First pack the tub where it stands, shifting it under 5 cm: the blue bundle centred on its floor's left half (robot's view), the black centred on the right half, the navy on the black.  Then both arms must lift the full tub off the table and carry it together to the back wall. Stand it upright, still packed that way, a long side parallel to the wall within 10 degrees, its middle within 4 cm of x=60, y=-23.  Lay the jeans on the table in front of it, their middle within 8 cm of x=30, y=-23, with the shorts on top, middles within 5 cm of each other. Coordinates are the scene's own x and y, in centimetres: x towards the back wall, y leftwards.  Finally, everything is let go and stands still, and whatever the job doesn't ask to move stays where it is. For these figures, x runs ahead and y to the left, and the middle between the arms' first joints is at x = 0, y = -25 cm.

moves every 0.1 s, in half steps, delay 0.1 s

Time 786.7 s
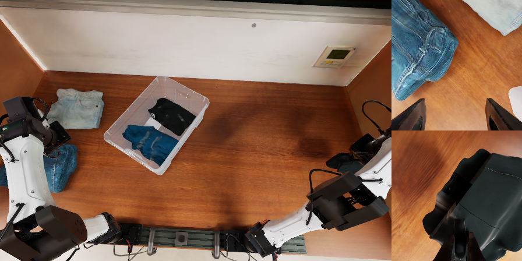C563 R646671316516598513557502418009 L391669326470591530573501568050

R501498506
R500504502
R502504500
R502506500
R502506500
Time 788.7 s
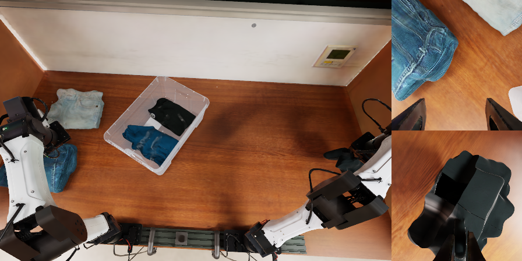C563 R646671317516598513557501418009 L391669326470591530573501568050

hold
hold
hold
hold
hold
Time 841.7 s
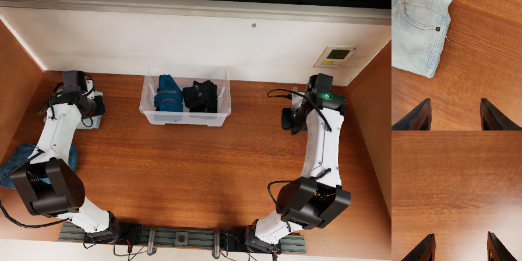C563 R590666345508597523600493495041 L409678363482586548595503531042

R504500485494494519500 L455480445505488491500
R499500494498496518500 L469478457507492493500
R484500502502494518500 L472482455505494493500
R475500509504494518500 L470484449505494491500
R471500510506496517500 L457486443505492491500
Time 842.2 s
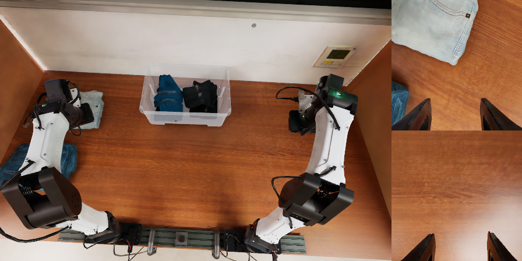C563 R595665342507598517600494497041 L398679353478587544591502541042

R471500510506498517500 L471482457505496493500
R471500510506498517500 L475484457505496493500
R471500510506498517500 L472486453505494493500
R473500507506498517500 L459488442503492494500
R479500507504500514500 L473484459505496495500
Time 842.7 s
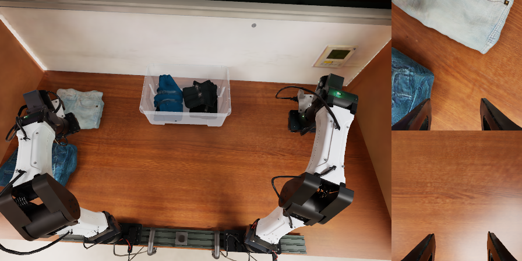C563 R593665342503598518600497498041 L387681341475589539587502550042

R484502504503500510500 L473484459505496495500
R490500503503500506500 L470486455505496493500
R494502501 L459488444505492493500
L473486461507496495500
L475486463505496495500
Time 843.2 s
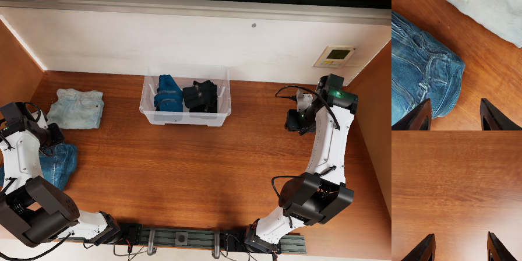C563 R591665343499598520600502498041 L377682332473590534582503557042

L471486459505496495500
L458488449505492495500
R500502496 L472488465508496497500
L472490467506496497500
L474494469505496495500
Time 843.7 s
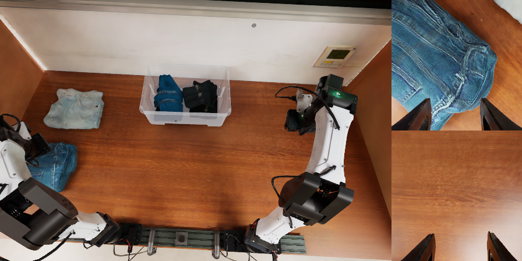C563 R591666343498598520600502498041 L367683321471591530577504564042

L470496465505494495500
L475496473505496495500
R502496500 L482496484505500495500
L487494492505502495500
L487490495507502495500
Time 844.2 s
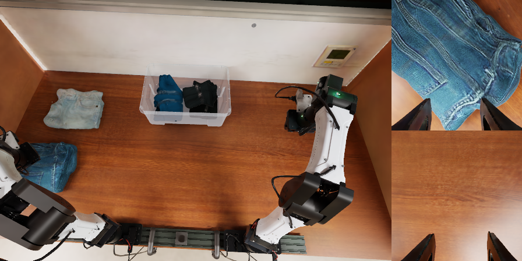C563 R591666343498598519600502498041 L361685313470592526573504569042

L488486499508500497500
L486480504510500499500
L487476506510500501500
L487476506510500501500
L487476506510500501500
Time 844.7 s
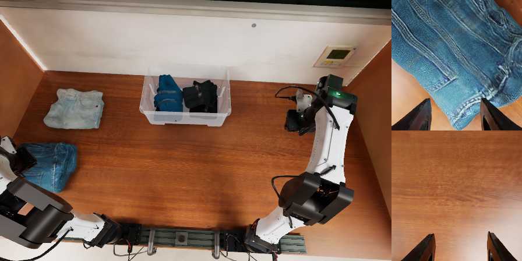C563 R591666343498598519600502498041 L358686310471593523571504570042

L487476508510502501500
L491476511510502501500
L494476515510504501500
L498474516512504501500
L498474516512504501500
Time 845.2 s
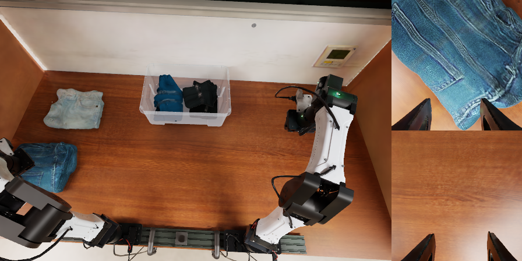C563 R591666343498598519600502498041 L357687308471593522571505571042

L498474516512502501500
L498474518512502501500
L498478514510502501500
L499486510506502501500
L500490504
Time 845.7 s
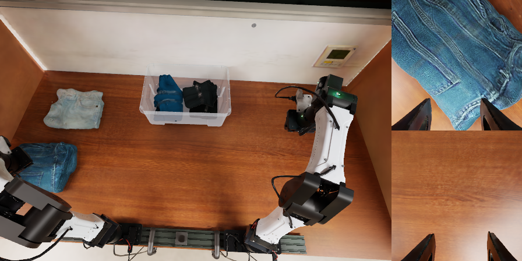C563 R591666343498598519600502498041 L357684310472592527571502570042

L500494502
L500494500
L500494500
L500494500
L500494500
L500496500
L500496500
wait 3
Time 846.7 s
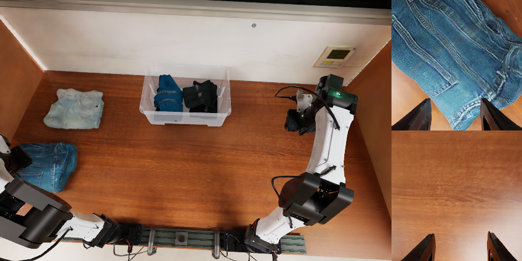C563 R591666343499598520600502498041 L357684311472592527572501570042

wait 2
L500518500493500495500
L498536500488498487500
L496566502479498478500
L496596502470498471500
L500584500475498477500
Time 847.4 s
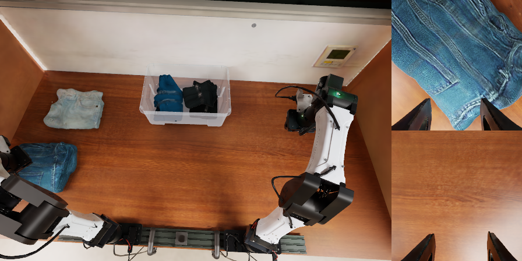C563 R591666343499598520600502498041 L356689310480596520572500570042

L500580502477498479500
L496580502478496481500
L496590502480496482500
L504594500484496486500
L502578500491496491500
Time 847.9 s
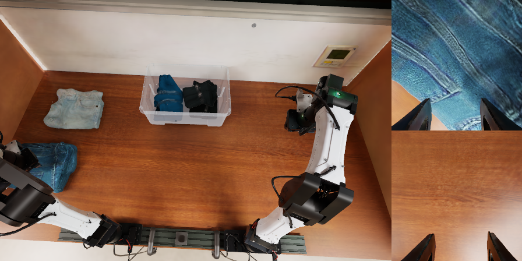C563 R591666343499598520600502498041 L355702311490599509572501570042

L504570500493498493500
L515562492491498489500
L521554489491498489500
L521544489491498489500
L521542489491498491500
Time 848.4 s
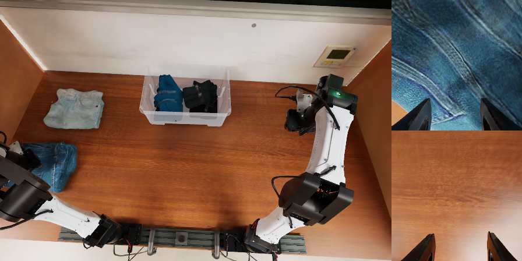C563 R591666343499598520600502498041 L353706312489599510571501570042

L521542489491498491500
L521542489491498489500
L515534492493498491460
L509520495495498495460
L509520495497500494482
